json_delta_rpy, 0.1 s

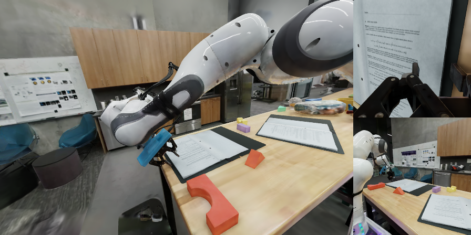R 562 280 29, -13 -59 -80, 10 79 -60, 45. Camera 152 499 369, 81 -51 -30, -56 -82 -10

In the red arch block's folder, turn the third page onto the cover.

{"arm": {"position": {"x": 0.3, "y": -0.2, "z": 0.0}}}
